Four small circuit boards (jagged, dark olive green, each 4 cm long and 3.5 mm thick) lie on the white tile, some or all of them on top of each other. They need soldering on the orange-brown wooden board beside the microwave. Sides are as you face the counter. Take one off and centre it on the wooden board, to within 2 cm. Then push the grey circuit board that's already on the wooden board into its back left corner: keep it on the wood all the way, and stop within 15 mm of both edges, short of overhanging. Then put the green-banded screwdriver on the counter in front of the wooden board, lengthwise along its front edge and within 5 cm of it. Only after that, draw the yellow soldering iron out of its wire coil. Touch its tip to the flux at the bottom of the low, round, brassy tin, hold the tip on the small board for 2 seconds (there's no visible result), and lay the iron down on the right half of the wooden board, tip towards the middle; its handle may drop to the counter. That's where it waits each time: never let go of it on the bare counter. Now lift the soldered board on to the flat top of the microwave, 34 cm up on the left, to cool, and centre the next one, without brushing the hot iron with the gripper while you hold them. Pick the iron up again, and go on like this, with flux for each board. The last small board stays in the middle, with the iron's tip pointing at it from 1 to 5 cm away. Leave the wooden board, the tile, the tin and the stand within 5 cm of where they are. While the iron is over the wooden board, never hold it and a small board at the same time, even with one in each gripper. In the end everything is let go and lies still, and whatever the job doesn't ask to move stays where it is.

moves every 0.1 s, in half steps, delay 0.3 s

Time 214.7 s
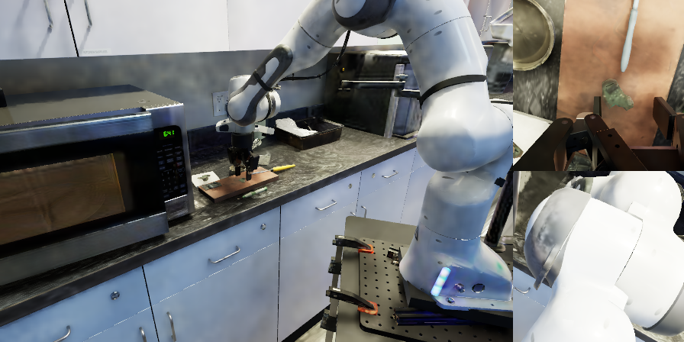C525 R485618491499600498574500433053e562488428

R493518507503504498500
R492518505
R492514505
R492506505
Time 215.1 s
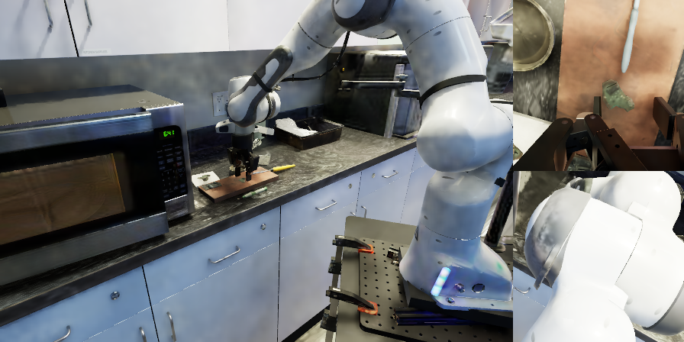C525 R485619492500600499574500432053e562488429

R493500504
R495496503
R497496499
hold
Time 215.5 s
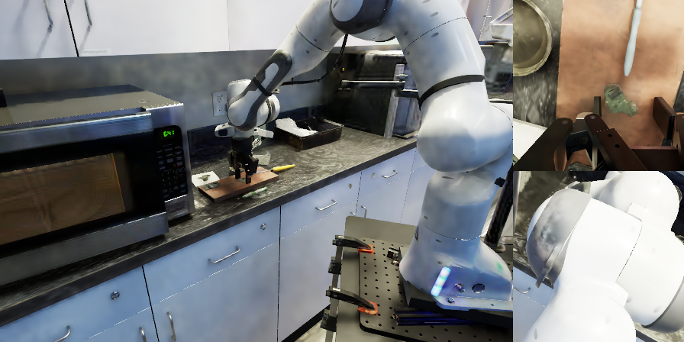C525 R485621492500600500573500431053e561490429

R501498497
R502500496
R503500498
R503500498
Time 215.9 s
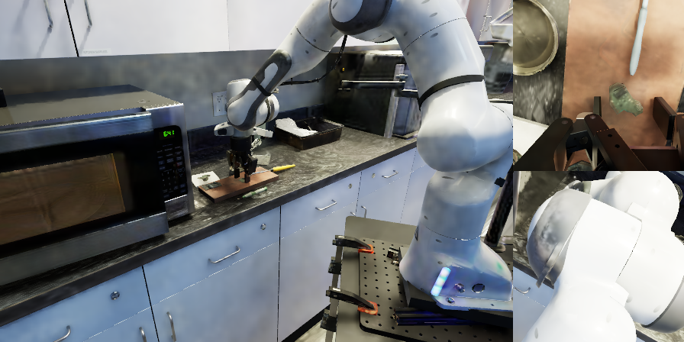C525 R484621492500600500573501431053e561490430

R503500498
R503500498
R503500498
R503500498
R503500498499500498460
R503500501500500500460
R503498501500500500460
R501498502500500500461
R502500499500500500470
R502500499500500500470
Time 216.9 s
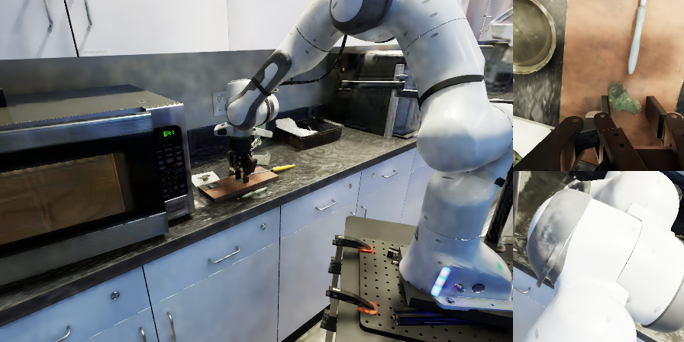C525 R484621492500600500573500431036e561490430

R502500499500500500470
R502480499
R502458499
R498412494500506500490
R495368489500510500490
R487328473499524503490
